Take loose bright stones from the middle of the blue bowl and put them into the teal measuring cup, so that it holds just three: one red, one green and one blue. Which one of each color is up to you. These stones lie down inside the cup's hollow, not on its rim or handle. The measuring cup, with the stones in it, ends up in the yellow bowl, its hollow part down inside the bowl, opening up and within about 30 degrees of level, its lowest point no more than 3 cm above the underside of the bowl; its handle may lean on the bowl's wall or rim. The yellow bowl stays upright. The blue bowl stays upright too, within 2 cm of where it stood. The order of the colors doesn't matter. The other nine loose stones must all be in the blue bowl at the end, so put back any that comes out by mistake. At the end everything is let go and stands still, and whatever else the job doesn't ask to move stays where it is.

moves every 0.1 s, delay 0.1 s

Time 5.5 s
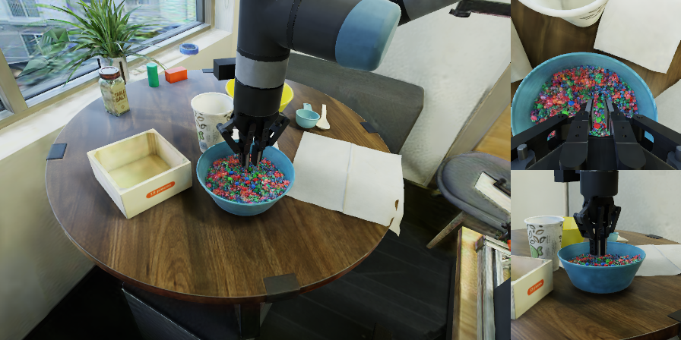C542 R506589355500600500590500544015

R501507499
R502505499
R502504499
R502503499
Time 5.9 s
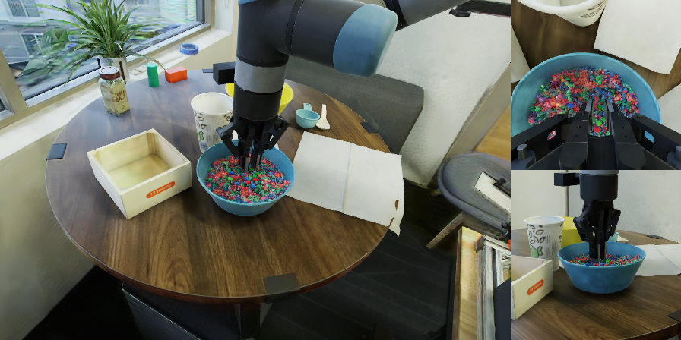C542 R506591355500600500590500544015

R502502499
hold
hold
hold
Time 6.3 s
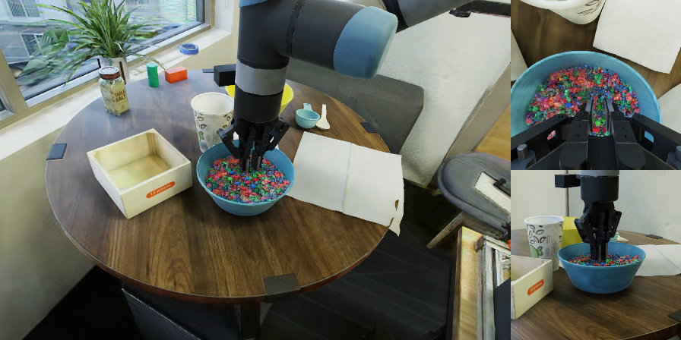C542 R506592355500600500590500544015

R500499500500500500485
R499499499500500500485
R499499499500500500485
hold
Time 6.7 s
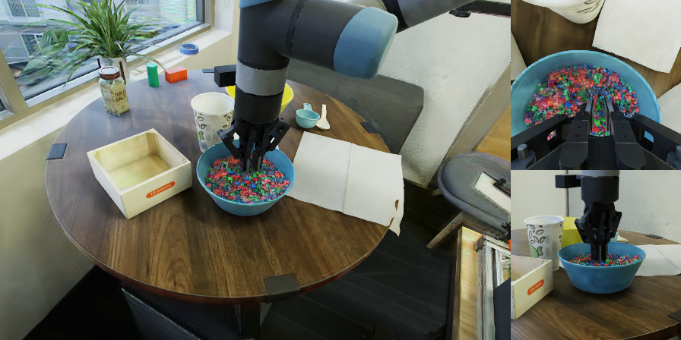C542 R506592355500600500590500544010

R499499500500500500495
R499499500500500500495
R499499500500500501495
R499490500
R500480500500498501495
R503465505500495500495
R506452510500492500495
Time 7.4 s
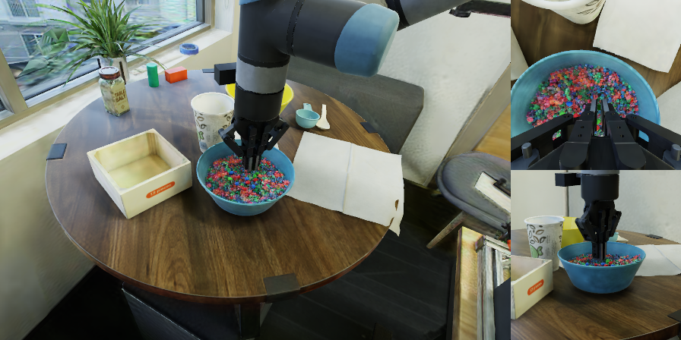C542 R506590354500600500590500545005

R517454525500489500495
R526460540500487500495
R539474557501485500495
R548485571501483501495
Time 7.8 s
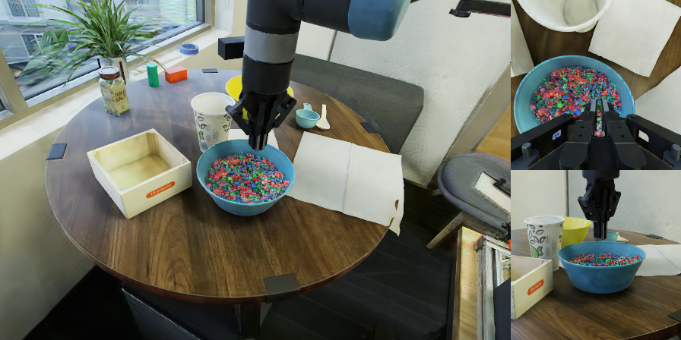C542 R509580359501600499586500552005

R555494580501482501495
R559499585500481500495
R560502588500480500495
R561504588500480500495
